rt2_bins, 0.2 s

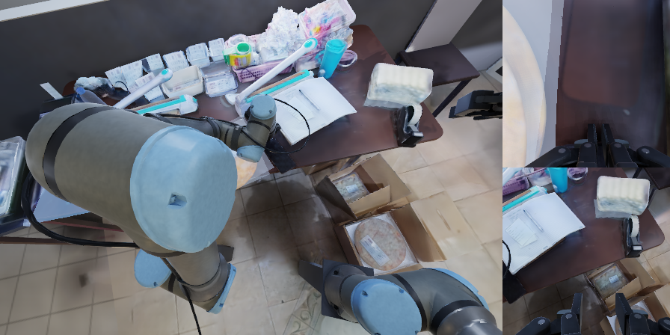R 374 -342 435, 50 0 -86, 1 -100 1, 38. L 526 59 17, 26 1 -96, 60 -78 16, 10. Camera 81 -6 749, 38 14 -92, 17 -98 -8

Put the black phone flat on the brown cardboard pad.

0 128 128 128 128 128 128 145 126 127 129 128 128 128 228
